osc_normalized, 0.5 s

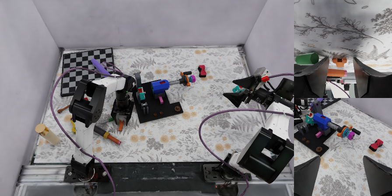R 301 -319 235, 64 77 -8, 77 -64 0, 79. L 251 168 12, -27 5 -96, -12 -99 -2, 47. Camera -181 24 963, 51 2 -86, 0 -100 -2

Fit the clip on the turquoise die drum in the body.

[0.000, 0.000, 0.000, 0.000, 0.000, 0.000, -0.72, 0.003, 0.002, 0.000, 0.000, 0.000, 0.000, 0.00]
